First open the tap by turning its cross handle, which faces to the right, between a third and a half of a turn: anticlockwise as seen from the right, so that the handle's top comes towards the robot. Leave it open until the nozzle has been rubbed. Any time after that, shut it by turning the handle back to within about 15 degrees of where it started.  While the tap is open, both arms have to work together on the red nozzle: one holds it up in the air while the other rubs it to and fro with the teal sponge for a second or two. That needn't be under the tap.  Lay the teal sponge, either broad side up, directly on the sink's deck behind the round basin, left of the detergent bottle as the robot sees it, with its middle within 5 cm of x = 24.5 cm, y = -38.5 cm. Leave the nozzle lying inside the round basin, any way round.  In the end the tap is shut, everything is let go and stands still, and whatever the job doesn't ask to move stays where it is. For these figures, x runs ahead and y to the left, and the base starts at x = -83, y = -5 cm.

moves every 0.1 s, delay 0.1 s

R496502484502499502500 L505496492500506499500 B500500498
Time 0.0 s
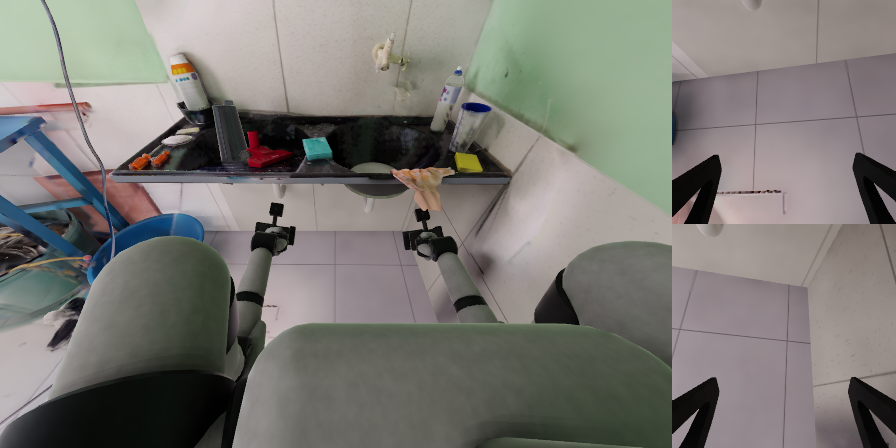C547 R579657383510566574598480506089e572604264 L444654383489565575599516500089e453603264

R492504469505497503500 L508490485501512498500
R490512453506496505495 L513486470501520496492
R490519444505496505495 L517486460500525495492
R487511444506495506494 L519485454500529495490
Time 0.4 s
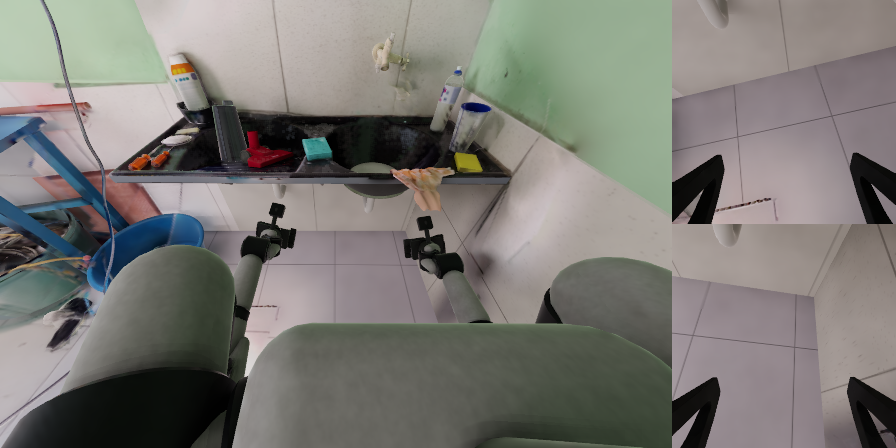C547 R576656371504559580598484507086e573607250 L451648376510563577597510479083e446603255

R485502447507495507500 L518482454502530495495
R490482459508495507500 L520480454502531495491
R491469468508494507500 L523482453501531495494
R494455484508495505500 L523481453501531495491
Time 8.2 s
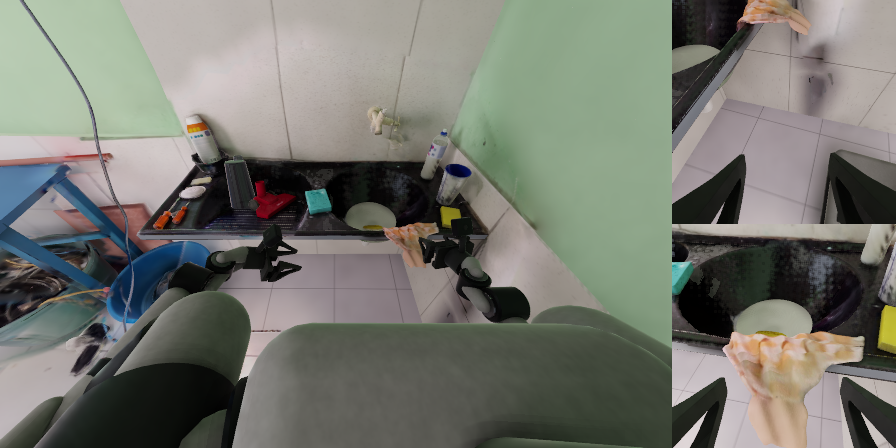C547 R576619356481534592598501520078e582603225 L478626339584547527531500405056e424585237

B519499500
B519499500
B519499500
B519499500
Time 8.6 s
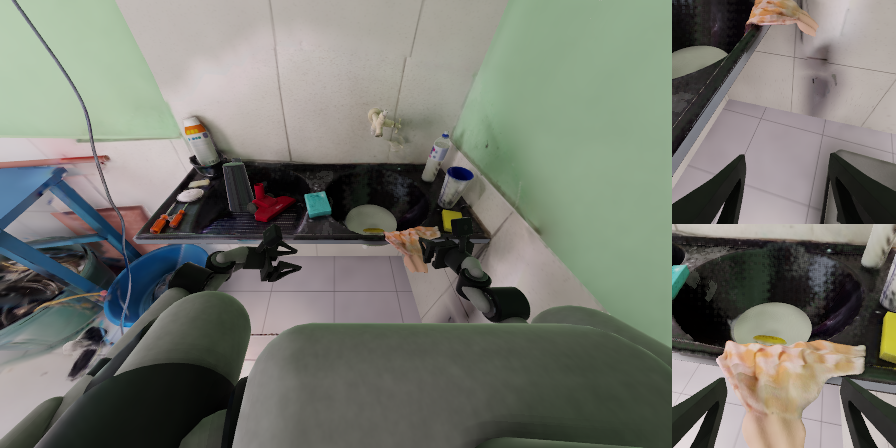C547 R571621353482534592598501519078e577604222 L473627337584547527531500405056e420587235

B519498500
B519498500
B519498500
B519499500
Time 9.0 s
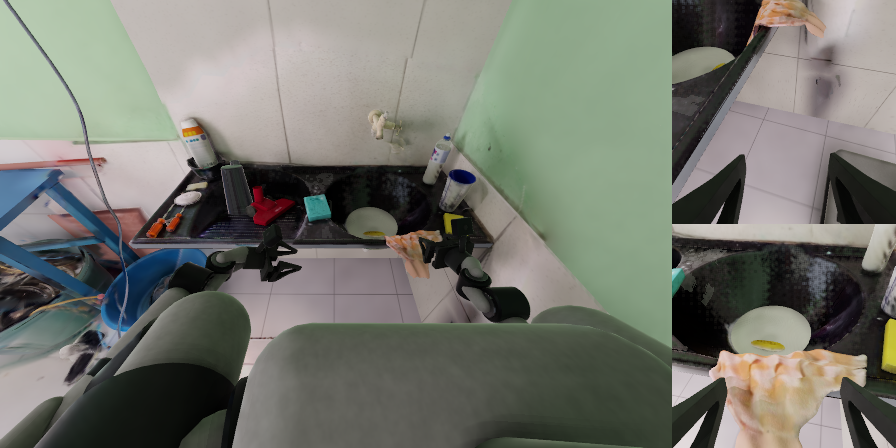C546 R571624354482534592598501519078e577607223 L473630338584547527531500405056e420590236

B519499501
B519499501
B519499500
B519499500
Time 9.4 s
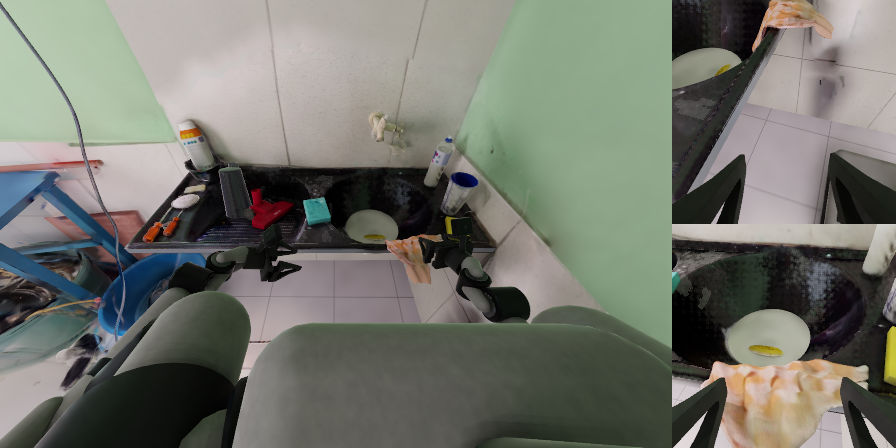C546 R573621354482534592598501519078e579604223 L474627337584547527531500405056e421586235

B519499500
B518498500
B518498500
B519498501
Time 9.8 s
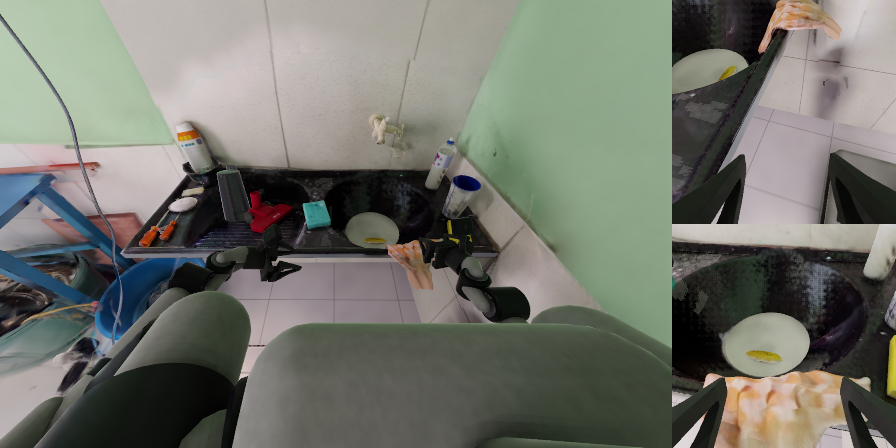C547 R572620351481534592598501520078e579603220 L474627334584547528531500405056e421586231

B519499501
B519499500
B519499500
B519499500
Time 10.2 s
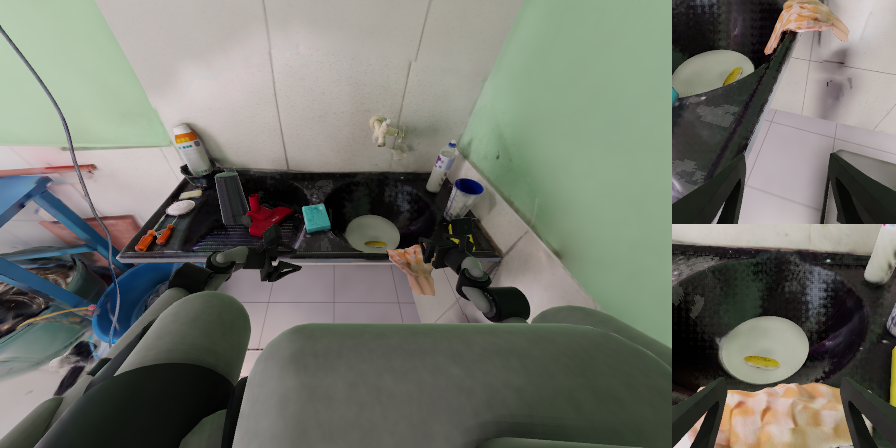C546 R572621353482534592598501519078e578604222 L474628337584547527531500405056e420587235

B519499500
B519499501
B519498501
B519498500
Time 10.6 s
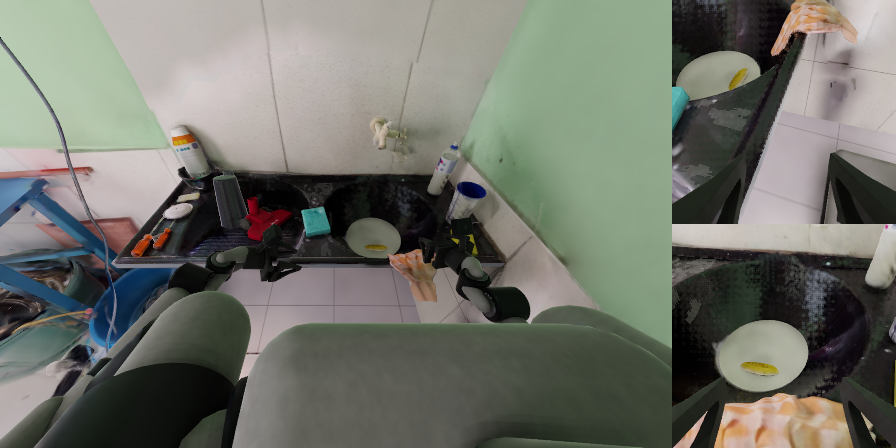C546 R574620355481534592598501520078e581604223 L476627337584547528531500405056e423586235

B519498500
B519499501
B519499500
B519499500
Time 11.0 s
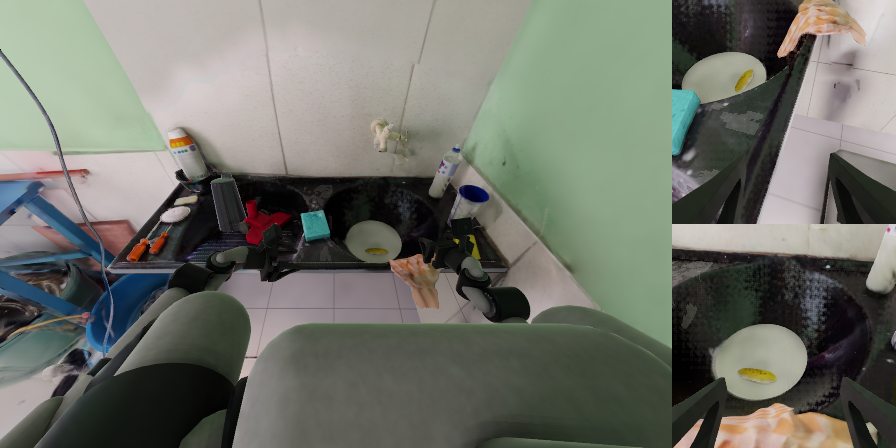C547 R576623350482534592598501519078e581606219 L477629334584547527530500405056e423589232

B519499500
B519499501
B519499501
B519498500
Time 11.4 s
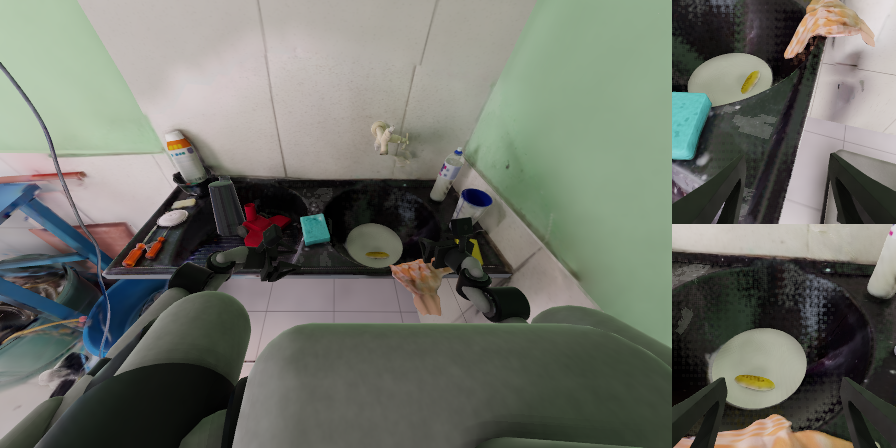C546 R573622355482534592598501519078e579605224 L475629339584547527531500405056e421588237

B519498500
B519498501
B519499500
B519499500
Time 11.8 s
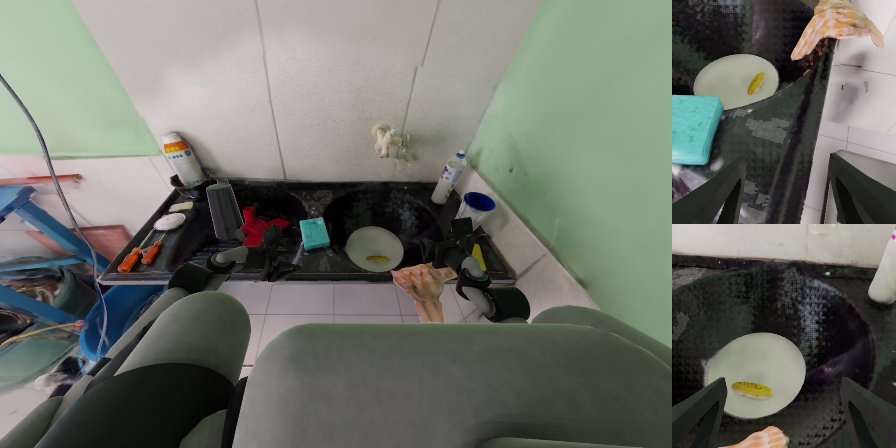C546 R570619349481534592598501520078e577602218 L472625332584547528531500405056e419584230

B519499501
B519499501
B519499500
B519499500
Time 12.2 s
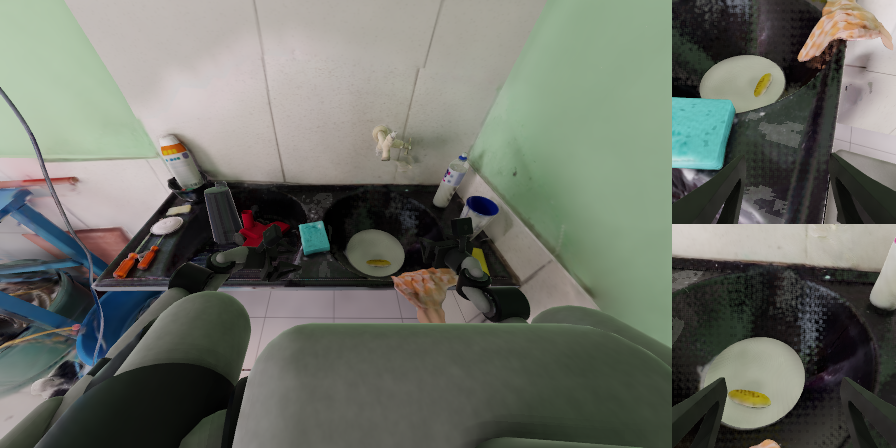C547 R575622355481534592598501520078e582605224 L477628338584547528531500405056e424587235

B519498500
B519498500
B519498500
B519499501
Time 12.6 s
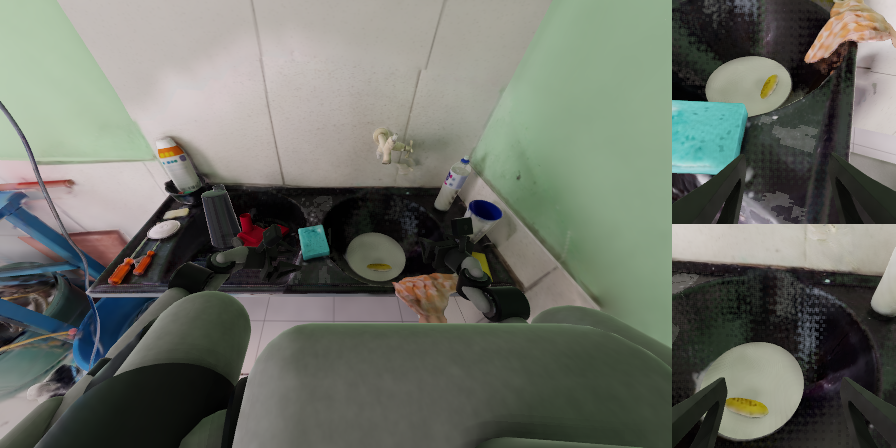C547 R573620352482534592598501519078e579603221 L475627335584547527531500405056e421586233

B519499501
B519499500
B519499500
B519499501
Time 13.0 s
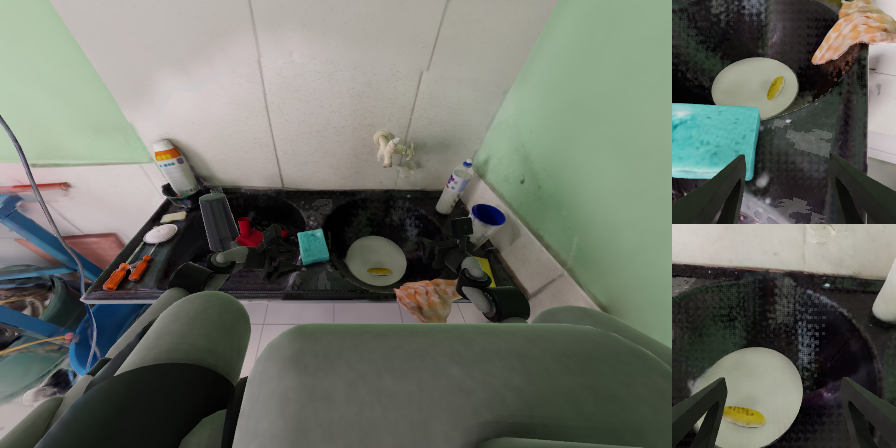C547 R571621352482534592598501519078e577604221 L473628336584547527531500405056e420587234

B519499500
B519498500
B519498500
B519498500
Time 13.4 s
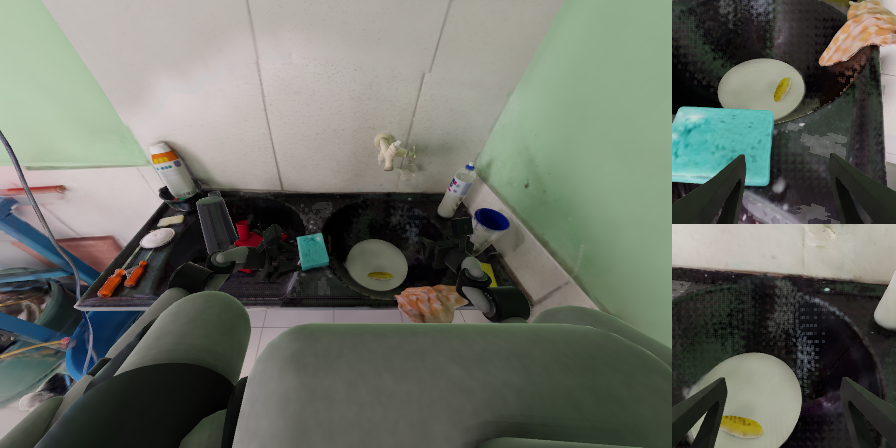C546 R577622353482534592598501519078e583605222 L479628336584547527531500405056e425588234

B519499501
B519499501
B519499500
B519499500
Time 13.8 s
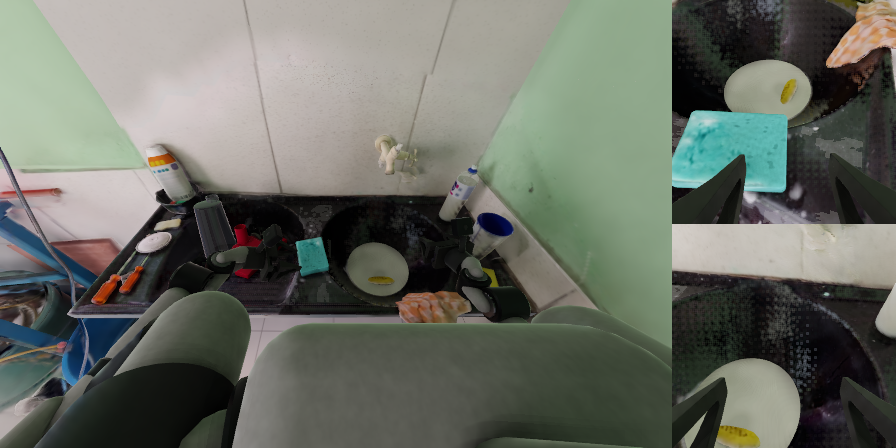C547 R571622352482534592598501519078e577606221 L473629335584547527531500405056e419588233

B519499501
B519499500
B519498500
B519498500
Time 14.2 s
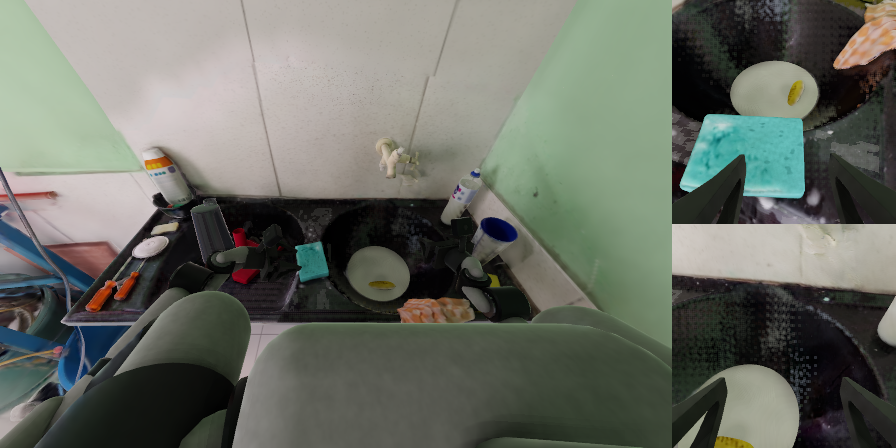C547 R572622352480534592598501521078e580605221 L474629334584547528532500405056e422588231

B519498500
B518499501
B518499501
B518499500
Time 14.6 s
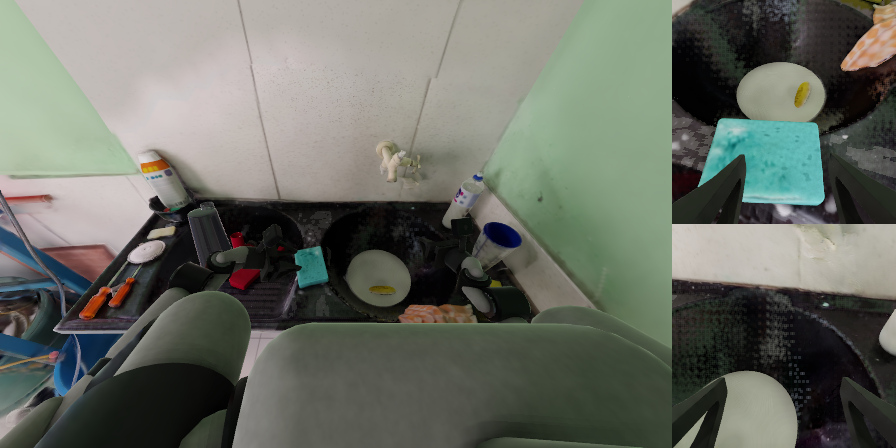C546 R574620353482534592598501519078e580604222 L476627336584547527530500405056e422586234

B519499500
B519499500
B514499500
B509499500
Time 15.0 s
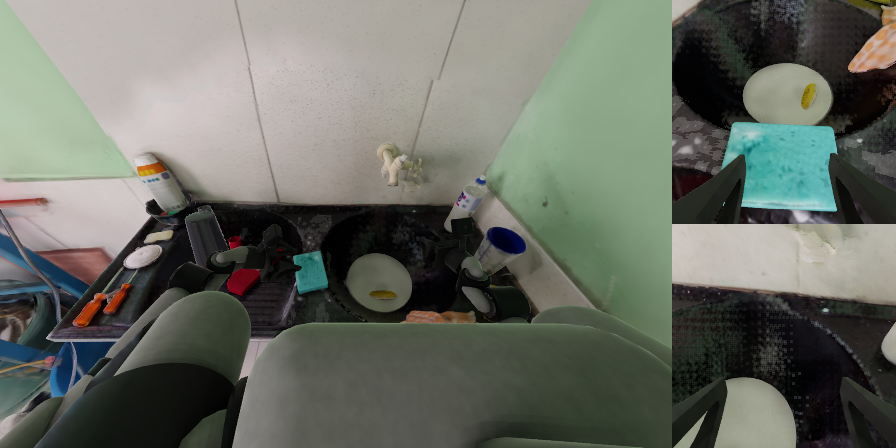C547 R576624355480534592598501521078e584608224 L478631337584547528532500405056e426590234

hold
hold
hold
hold
